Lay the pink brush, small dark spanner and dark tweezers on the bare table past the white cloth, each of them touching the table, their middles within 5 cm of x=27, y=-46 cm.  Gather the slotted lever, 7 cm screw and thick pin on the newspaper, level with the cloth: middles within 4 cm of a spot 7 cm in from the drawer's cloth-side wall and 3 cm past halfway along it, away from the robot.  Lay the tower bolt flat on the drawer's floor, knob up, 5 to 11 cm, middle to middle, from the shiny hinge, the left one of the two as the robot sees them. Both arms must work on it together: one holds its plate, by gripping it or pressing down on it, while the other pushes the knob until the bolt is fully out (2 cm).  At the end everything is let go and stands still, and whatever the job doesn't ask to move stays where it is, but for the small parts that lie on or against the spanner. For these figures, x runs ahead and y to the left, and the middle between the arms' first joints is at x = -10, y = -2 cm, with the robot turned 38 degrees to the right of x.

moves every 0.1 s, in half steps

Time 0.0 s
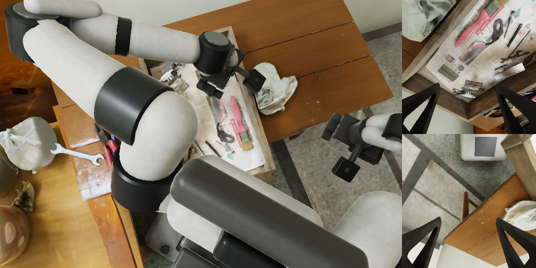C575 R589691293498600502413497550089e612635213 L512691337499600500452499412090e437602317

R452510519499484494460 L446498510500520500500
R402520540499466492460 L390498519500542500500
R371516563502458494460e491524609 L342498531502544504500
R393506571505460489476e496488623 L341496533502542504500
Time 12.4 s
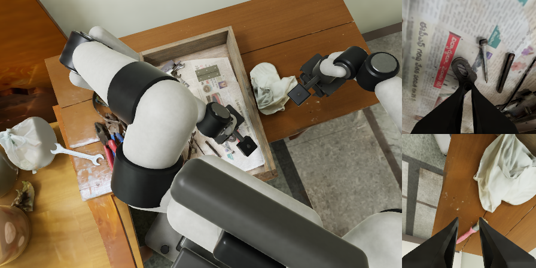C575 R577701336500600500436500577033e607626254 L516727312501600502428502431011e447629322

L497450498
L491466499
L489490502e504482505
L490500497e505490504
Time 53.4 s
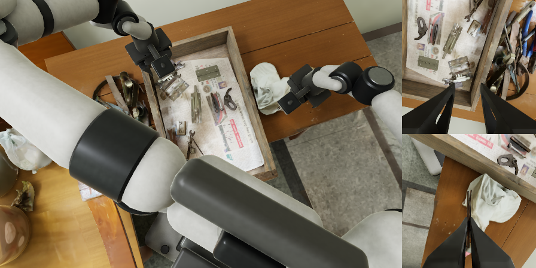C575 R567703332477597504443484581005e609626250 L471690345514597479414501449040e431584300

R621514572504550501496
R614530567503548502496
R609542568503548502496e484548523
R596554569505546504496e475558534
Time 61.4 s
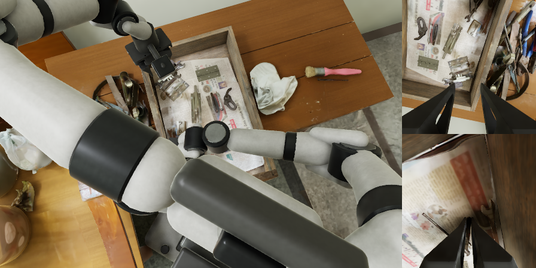C575 R490729291499600494400500509008e575648276 L471690345514597479414501449041e431584300

R506504499500500497493
R506504499498500499493
R504488501484500518493
R506472502469500537493
R511464508463504545493
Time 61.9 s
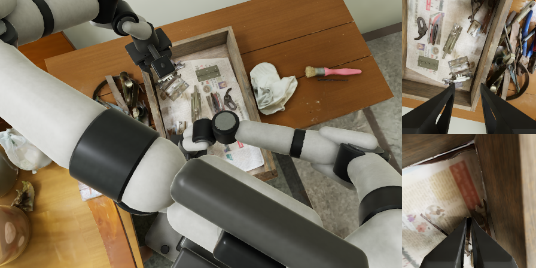C575 R489725290483596480402484508008e578647275 L471690345514597479414501449041e431584300

R519468514462504542493
R516468512464502543493
R515468513463504545493
R509472509477502528493
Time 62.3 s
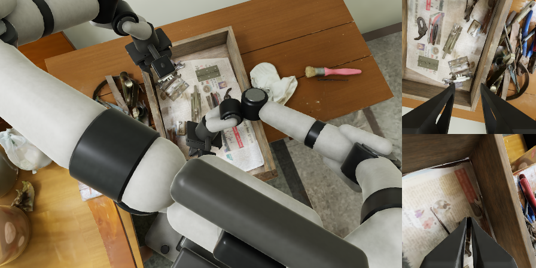C575 R493720293458581458409461516008e582647273 L471690345514597479414501449041e431584300

R500476503493502510493
R494466498
R494454501
R502472504e511496495
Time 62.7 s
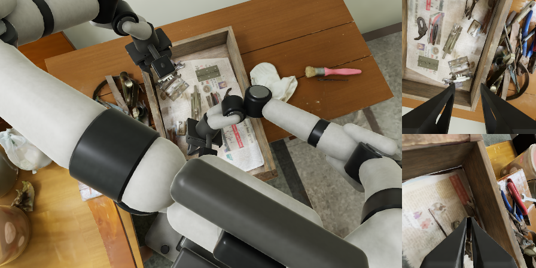C575 R492714292455578456411458516008e583646273 L471690345514597479414501449041e431584300

R505488504e506504495
R502496504
R499496502
R496494502
R498494503
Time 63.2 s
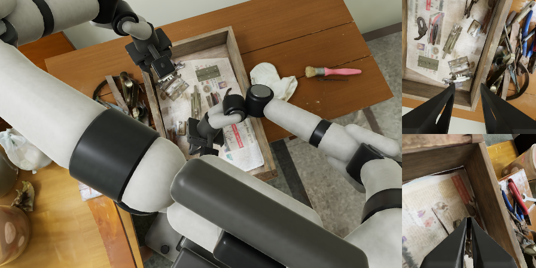C575 R492713292456579456410459516007e584646273 L471690345514597479414501449041e431584300

R498494503
hold
hold
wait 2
R506452505502520494493
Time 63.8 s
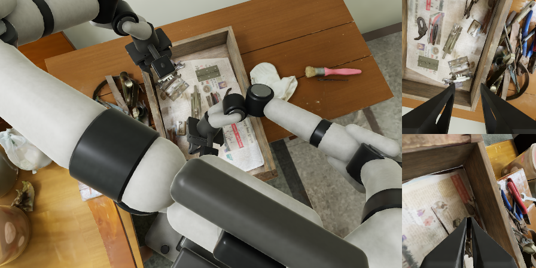C575 R492713293456579457410459516007e584646272 L471690345514597479414501449041e431584300

R513406509503540485493
R561418529506546482493
R604466550505548479493
R628504565502548480493e563458437
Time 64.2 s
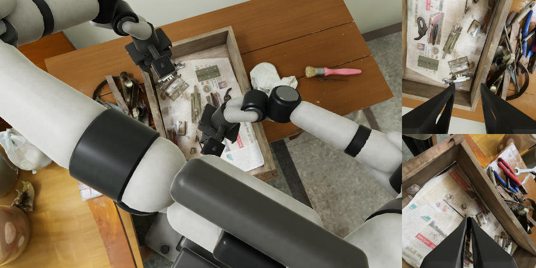C575 R504699300454585475417468546007e598634263 L471690345514597479414501449041e431584300

R621506565503542485493e548470443
R613510559504538488493
R615512556504536488493
R615508563505538486493
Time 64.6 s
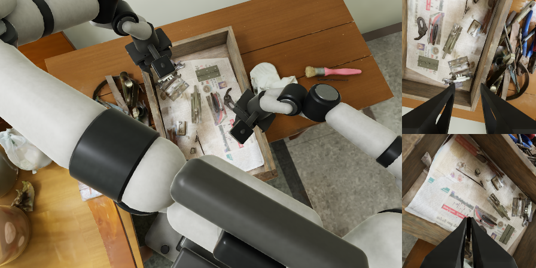C575 R526701311457590489429474565008e606628254 L471690345514597479414501449041e431584300

R617506567505540486493
R616510564504538488493e515490472
R618510565504538488493e513496475
R618512563505540486493
